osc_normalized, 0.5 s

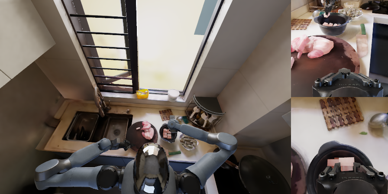R 481 -205 313, 33 -7 -94, 0 -100 8, 31. L 286 130 311, 25 -75 -61, -95 -31 0, 0. Camera -56 25 1433, 64 4 -76, 8 -100 2

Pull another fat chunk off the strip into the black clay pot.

[0.028, -0.023, -0.246, 0.004, -0.006, 0.008, 0.15, 0.000, 0.000, 0.000, 0.000, 0.000, 0.000, 1.00]
